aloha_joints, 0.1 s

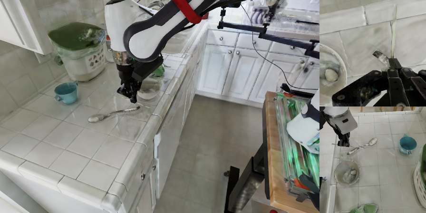R joints 12 35 0 -94 0 128 21, 665 138 89, -3 -1 -100, 17 99 -2, 4. Camera 370 615 537, 27 -70 -66, -93 -36 0
[0.202, 0.618, 0.003, -1.642, 0.008, 2.238, 0.363, 0.04]

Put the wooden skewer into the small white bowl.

[0.156, 0.545, -0.005, -1.712, 0.017, 2.250, 0.311, 0.00]
